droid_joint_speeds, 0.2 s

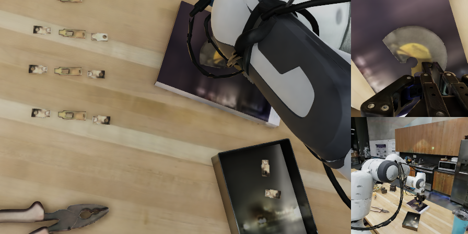R joints -10 15 -1 -114 -1 131 125, 597 -111 34, 2 -2 -100, 71 -71 3, 11. Camera 297 206 695, 27 -27 -92, -7 -96 26

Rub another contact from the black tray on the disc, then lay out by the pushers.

[-0.01, 0.00, 0.03, -0.01, -0.01, 0.01, -0.18, 1.00]
